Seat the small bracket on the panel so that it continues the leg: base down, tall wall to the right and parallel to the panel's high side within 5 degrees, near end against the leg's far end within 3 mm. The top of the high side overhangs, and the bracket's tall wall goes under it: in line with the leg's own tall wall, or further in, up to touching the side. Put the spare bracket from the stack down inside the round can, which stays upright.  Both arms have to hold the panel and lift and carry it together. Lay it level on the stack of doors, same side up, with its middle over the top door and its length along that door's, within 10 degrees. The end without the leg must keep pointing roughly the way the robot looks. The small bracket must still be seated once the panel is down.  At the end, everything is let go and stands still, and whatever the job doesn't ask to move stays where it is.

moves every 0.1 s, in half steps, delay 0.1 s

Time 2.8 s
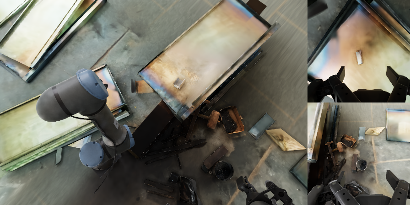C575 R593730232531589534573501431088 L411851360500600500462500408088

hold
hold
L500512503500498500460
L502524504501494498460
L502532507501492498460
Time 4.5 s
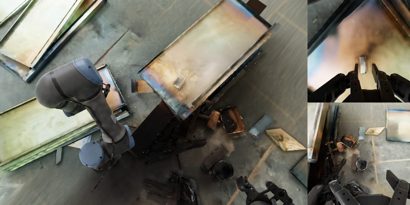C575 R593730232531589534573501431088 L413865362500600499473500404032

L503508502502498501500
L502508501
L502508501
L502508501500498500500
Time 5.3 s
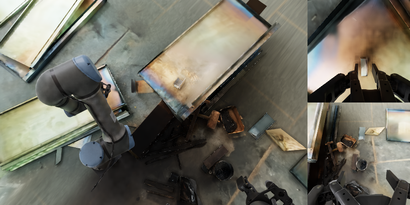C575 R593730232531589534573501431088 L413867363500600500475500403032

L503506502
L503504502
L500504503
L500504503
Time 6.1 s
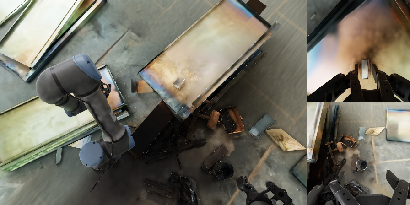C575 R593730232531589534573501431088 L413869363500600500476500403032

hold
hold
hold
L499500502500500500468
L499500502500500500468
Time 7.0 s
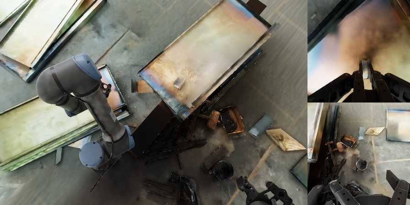C575 R593730232531589534573501431088 L413869363500600500476500403015

hold
hold
hold
hold
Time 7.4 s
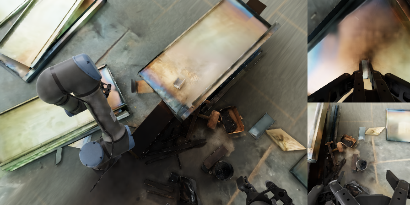C575 R593730232531589534573501431088 L413869363500600500476500403015

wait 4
L501488498
L501476498
L500466500
L499466502
L499466502
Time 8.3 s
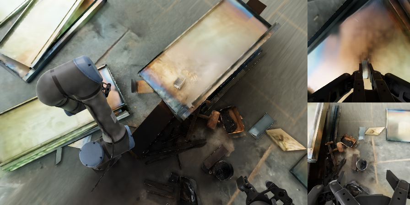C575 R593730232531589534573501431088 L413865363500600499476499403015

L500466500
L500464500
L500470500
L499482502
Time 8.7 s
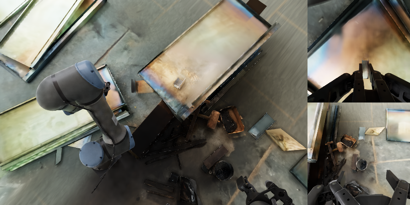C575 R593730232531589534573501431088 L413859363500600499476500403015

L499494502
hold
hold
L502494504
L513484513
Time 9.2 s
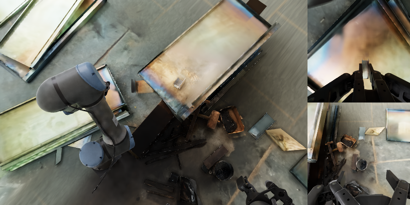C575 R593730232531589534573501431088 L413858363500600499476500403015

L529468525502502501490
L547450537502504501490
L564432542500506500490
L581412545500508500490
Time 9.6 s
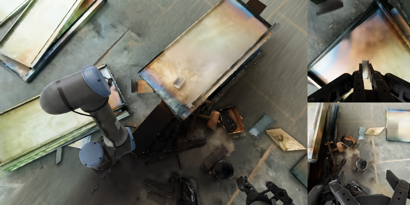C575 R593730232531589534573501431088 L421850369500600500474500403015

L599394542500510500490
L615376534500510500490
L629360519500510500490
L640346499500510500490
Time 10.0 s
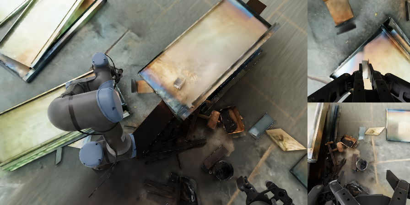C575 R593730232531589534573501431088 L440829375500600499469499405015

L645336476501510498490
L645330453500510500490
L641328429500510500490
L628330410502512501490
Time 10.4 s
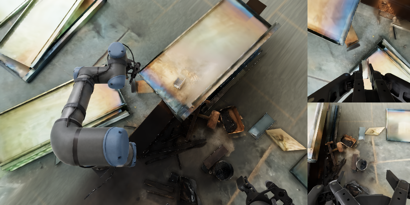C575 R593730232531589534573501431088 L467798368500600499462499407015

L609340392502510501490
L592352381500510500490
L572368381500508500490
L554386388501508498490
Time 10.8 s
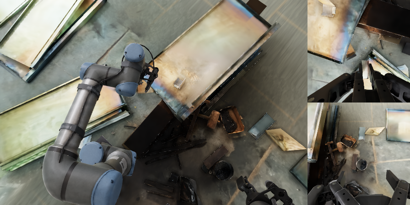C575 R593730232531589534573501431088 L485771347500600499456499410015

L538410403
L524434423500504500490
L512460451
L504484478
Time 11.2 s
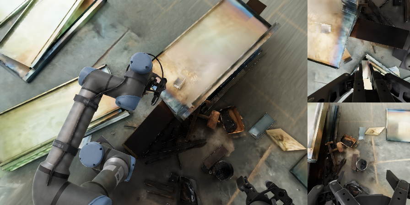C575 R593730232531589534573501431088 L490757332500600500454500411015

L501496496
hold
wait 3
L509504502
L534510509500502500490
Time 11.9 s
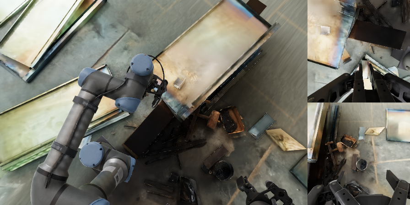C575 R593730232531589534573501431088 L490757331500600500454500411015

L572520518500504500490
L614532523500508500490
L656550517500508500490
L692572500500510500490
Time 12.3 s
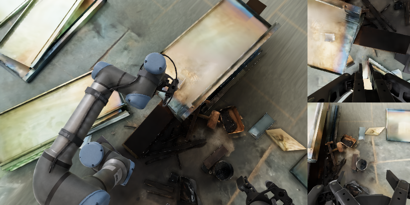C575 R593730232531589534573501431088 L509762335500600500450500413015

L726596473500510500490
L747620436500512500490
L757642393500512500490
L664598419500508500490
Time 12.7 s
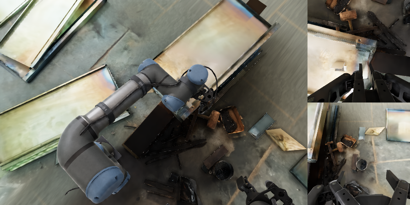C575 R593730232531589534573501431088 L552782325500600500445500417015

L657612392500508500490
L668636352500508500490
L647622363500508500490
L620626348500508500490
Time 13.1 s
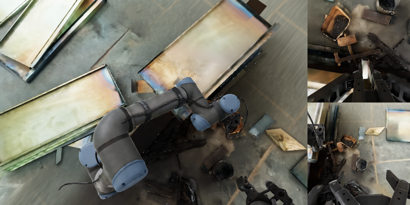C575 R593730232531589534573501431088 L582805301500600500440500420015

L611644321500508500490
L595626338500508500490
L569618346500506500490
L555622338500506500490
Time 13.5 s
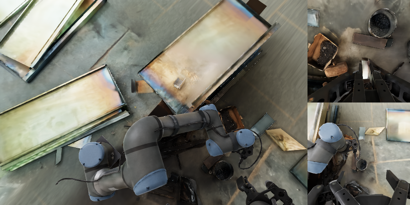C575 R593730232531589534573501431088 L597825276501600500437500422015

L557652293500508500490
L529616345
L514572404
L503532460
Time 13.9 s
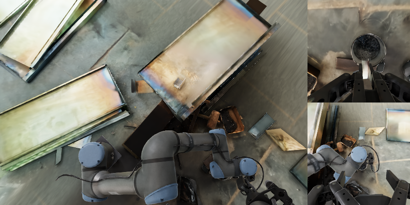C575 R593730232531589534573501431088 L605848245500600500434500425015

L500508490
hold
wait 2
L500514500
L501526498
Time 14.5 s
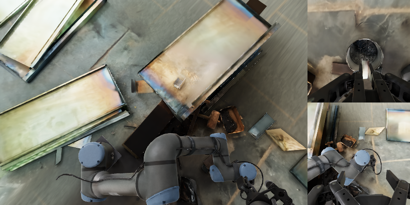C575 R593730232531589534573501431088 L605849244501600500434500425015

L501536498
L501534498
L502534497
L502534497
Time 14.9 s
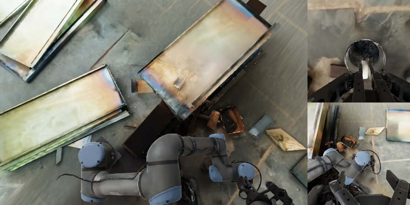C575 R593730232531589534573501431088 L605855243500600500434500425015

L502534497
L501532498
L501520498
L501518498
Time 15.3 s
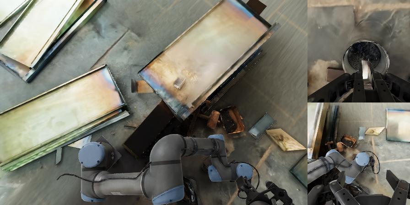C575 R593730232531589534573501431088 L605861243500600500434500425015

L502518497
L502524497
L502522497
L501520498
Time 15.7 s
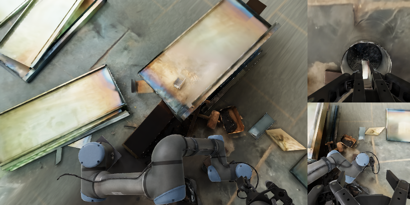C575 R593730232531589534573501431088 L606864243500600500434500425015

L501518498
L501516498
L501516498
L501514498
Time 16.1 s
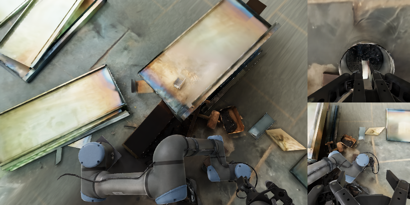C575 R593730232531589534573501431088 L606867243500600500434500425015

L501512498
L501510498
L501510498
L501510498
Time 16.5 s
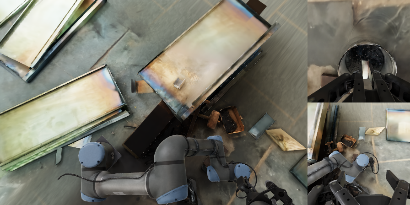C575 R593730232531589534573501431088 L606869243500600500434500425015

L501508498
L501508498
L501508498
L501508498
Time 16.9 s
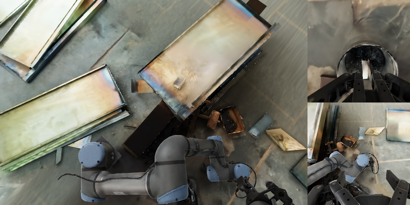C575 R593730232531589534573501431088 L606870243500600500434500425015

L501506498
L501506498
L501506498
L500506500
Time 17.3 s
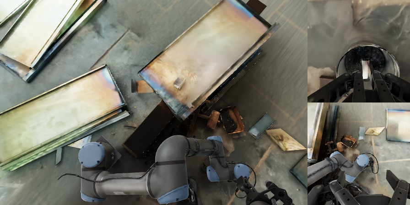C575 R593730232531589534573501431088 L606871242500600500434500425015

L500506500
L500508500
L500508500
L501508498
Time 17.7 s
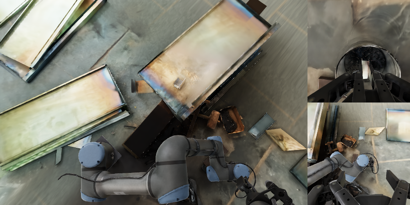C575 R593730232531589534573501431088 L606872242500600500434500425015

L501504498
hold
hold
hold
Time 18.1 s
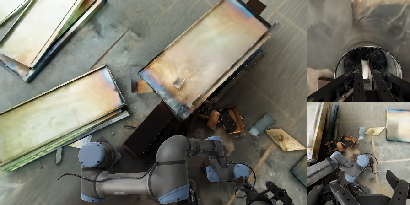C575 R593730232531589534573501431088 L606873242500600500434500425015

L500500500500502500514
L500500500500502500510
L500500500500502500510
hold
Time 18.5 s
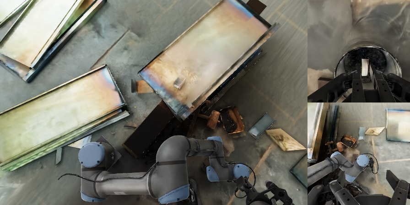C575 R593730232531589534573501431088 L606873242500600500434500425026

hold
hold
hold
hold
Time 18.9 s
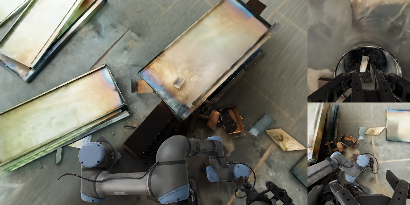C575 R593730232531589534573501431088 L606873242500600500434500425025

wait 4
L500488500
L500476500
L500466500
L500464500
L500464500
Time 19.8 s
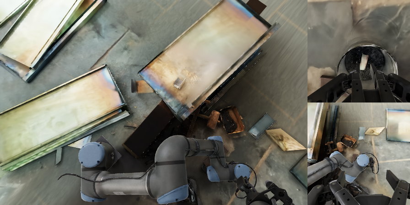C575 R593730232531589534573501431088 L606868242500600500434500425025

L500462500
L500470500
L500472500
L500470500
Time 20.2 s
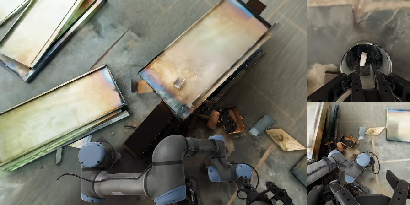C575 R593730232531589534573501431088 L606864242500600500434500425025

L500462500
L500462500
L500464500
L500464500
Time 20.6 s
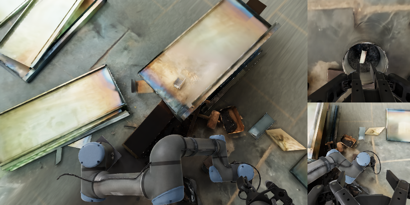C575 R593730232531589534573501431088 L606858242500600500434500425025

L500472500
L500482500
L500494500
L500496500
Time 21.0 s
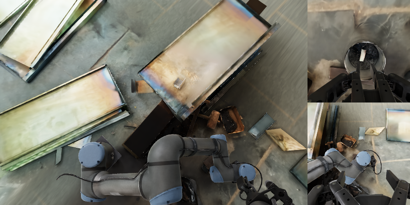C575 R593730232531589534573501431088 L606854242500600500434500425025

hold
L500496500
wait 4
L500482526
L497434592497498500500
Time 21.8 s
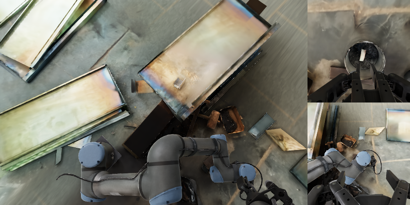C575 R593730232531589534573501431088 L606854243500600500433500425025

L482366683494496501500
L452308761490494500500
L457364682494496498500
L428354694494496498500
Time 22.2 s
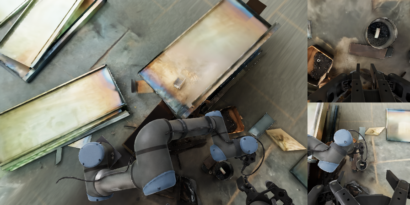C575 R593730232531589534573501431088 L600826280501600496436497424025

L387334711494496495500
L398352690494496495500
L385366654495496494500
L371374638495498496500
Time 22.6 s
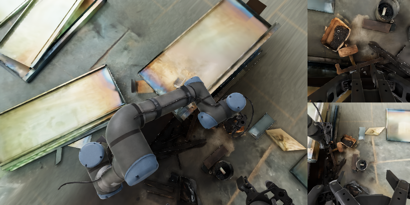C575 R593730232531589534573501431088 L584803309503600492436496423025

L384388620495496496500
L410422574498498496500
L440454545
L449462539
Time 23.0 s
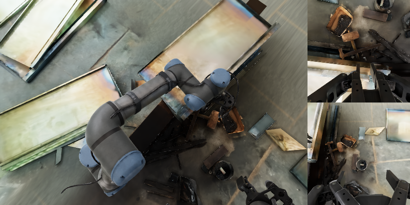C575 R593730232531589534573501431088 L563783328506599491438496422025

L488492509
hold
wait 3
L492510524497498498500
L462536582496498495500
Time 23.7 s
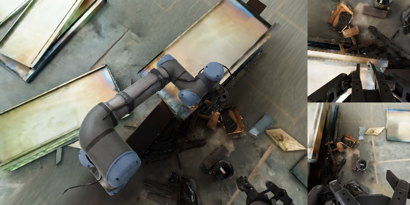C575 R593730232531589534573501431088 L561783330506599490438496422025

L421570651496496492500
L379596695497494490500
L356602699499494489500
L357590668499494489500
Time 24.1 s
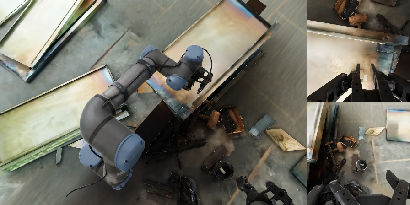C575 R593730232531589534573501431088 L543797361513599489440499420025

L395562609499496492500
L450530548
L487510510
hold
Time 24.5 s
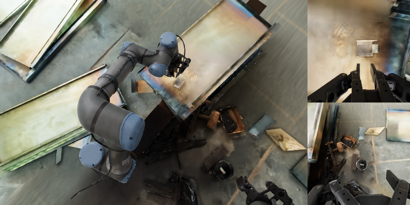C575 R593730232531589534573501431088 L529804374517598489442501419025

hold
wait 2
L503514500500500500540
L505526496500500500540
L505534494500500500540
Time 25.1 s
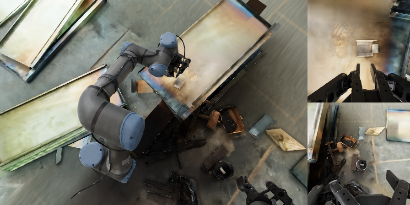C575 R593730232531589534573501431088 L530806374517598489442501419038

L506530492500500500532
L505528494500500500519
L506526495499500502507
L504522495
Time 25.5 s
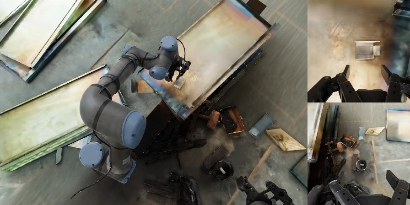C575 R593730232531589534573501431088 L531812373517598489442501419070

L504520495
L502518497
L504518495
L502516497
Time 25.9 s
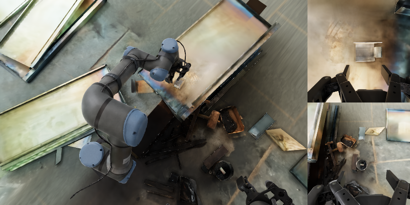C575 R593730232531589534573501431088 L531815373516598489442500419070

L502514497
L502514497
L502512497
L502512497
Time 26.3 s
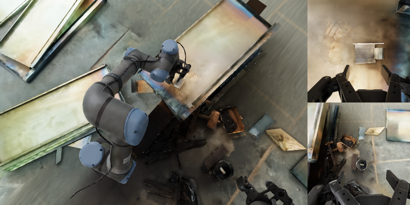C575 R593730232531589534573501431088 L532817372516598489442500419070

L501510498
L501510498
L501508498
L501508498
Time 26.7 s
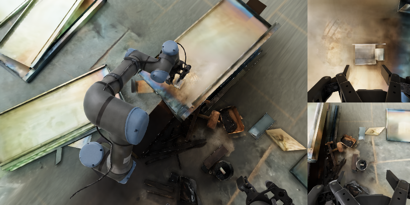C575 R593730232531589534573501431088 L532819372516598489442500419070

L501508498
L501508498
L501506498
L501506498
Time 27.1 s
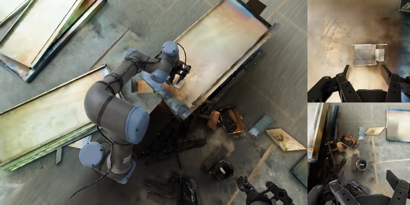C575 R593730232531589534573501431088 L532820372516598489442500419070

L500506497
L501508496
L502508497
L501506498
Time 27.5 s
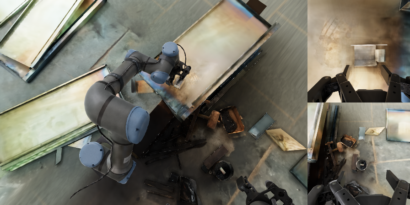C575 R593730232531589534573501431088 L532821372516598489442500419070

L501506498
L501506498
L500504500
hold
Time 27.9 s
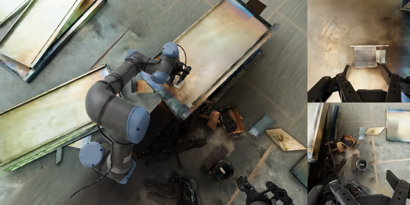C575 R593730232531589534573501431088 L532822371516598489442500419070

hold
hold
L500502500500500500460
L500502500500500500460
L500502500500500500460
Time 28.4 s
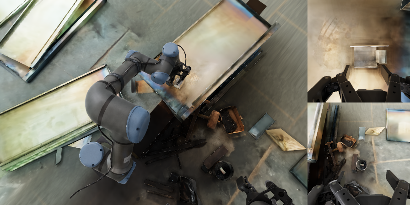C575 R593730232531589534573501431088 L532822371516598489442500419053

L500500500500500500460
L500500500500500500460
L500500500500500500460
L500500500500500500460
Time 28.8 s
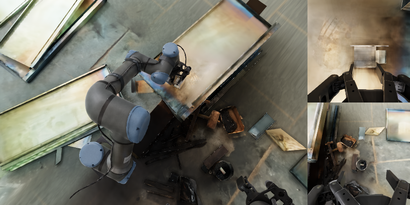C575 R593730232531589534573501431088 L532822371516598489442500419051

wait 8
L500492500
L500484500
L500484500
L502488501
L502494501
